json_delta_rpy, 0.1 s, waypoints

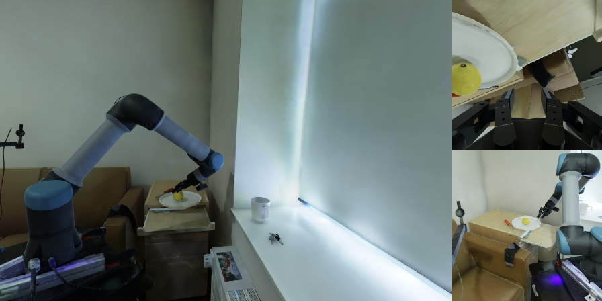R 600 113 155, -36 72 -59, -93 -32 17, 39. Camera -195 -844 549, 79 60 -13, 61 -79 2

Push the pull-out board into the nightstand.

{"arm": {"position": {"x": -17.8, "y": -98.9, "z": -60.3}, "rotation": {"roll": 1.8, "pitch": 35.4, "yaw": -40.3}}}
